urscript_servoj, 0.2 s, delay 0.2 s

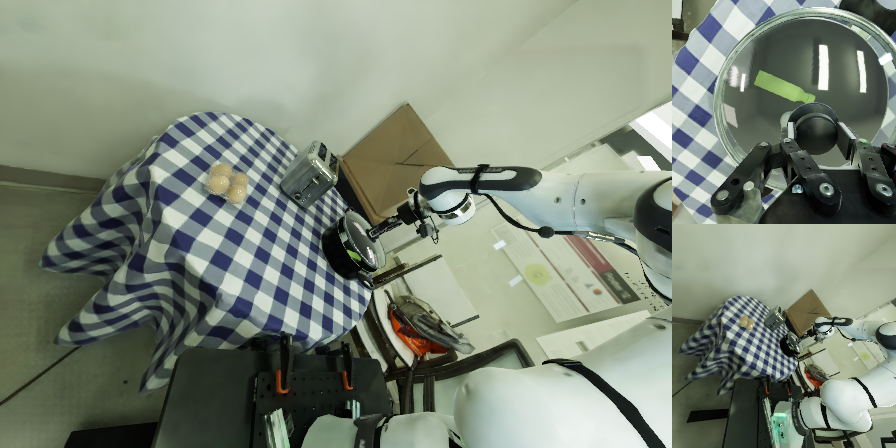R joints -25 17 5 -118 -3 134 -47, 550 -206 181, -1 0 -100, -47 88 1, 47. Camera 74 422 461, 64 -63 -45, -15 -67 73
servoj([-0.4431, 0.2932, 0.0861, -2.0557, -0.0526, 2.3432, -0.8173])
rq_move(120)

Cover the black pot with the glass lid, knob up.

servoj([-0.4447, 0.3322, 0.0827, -2.0779, -0.0598, 2.4106, -0.8149])
rq_move(236)
